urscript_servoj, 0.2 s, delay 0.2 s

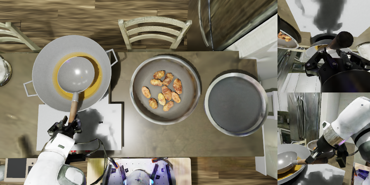R joints 0 -35 41 -149 -1 153 37, 417 298 249, 61 3 -79, -10 99 -4, 47. Camera 454 -13 1011, 10 1 -99, -1 -100 -1
servoj([-0.0052, -0.6135, 0.7217, -2.6058, -0.0183, 2.6662, 0.6463])
rq_move(120)

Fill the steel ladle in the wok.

servoj([0.0199, -0.5844, 0.6951, -2.6155, 0.0291, 2.7038, 0.6012])
rq_move(115)
